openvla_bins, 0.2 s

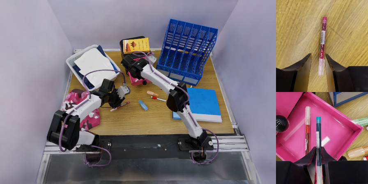R 34 -126 1001, 35 -26 90, 77 62 -12, 9. L -127 71 990, 48 12 87, 53 75 -39, 27. Camera 953, 0 -48 -87

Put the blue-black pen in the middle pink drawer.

128 128 128 128 128 128 0 128 128 128 128 128 127 84
